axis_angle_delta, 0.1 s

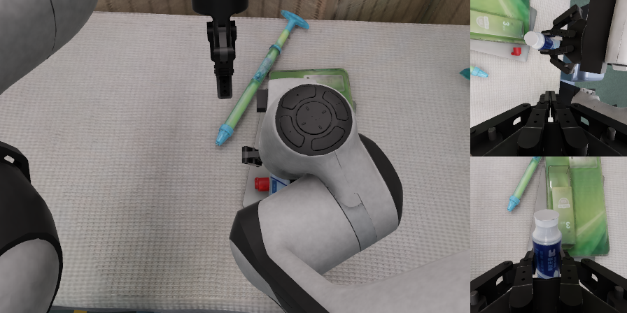R 412 -24 202, 32 1 -95, 8 -100 2, 28. L 465 74 331, -51 -8 -86, -85 -14 51, 1. Camera 103 26 840, 44 4 -90, 9 -100 0

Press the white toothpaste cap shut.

right position: 3.4 -1.1 -1.7; rotation: 0.02 1.00 0.09 10.4; gripper: 0.0
left position: -1.5 2.8 0.7; rotation: 0.33 -0.93 0.17 6.4; gripper: 4.1
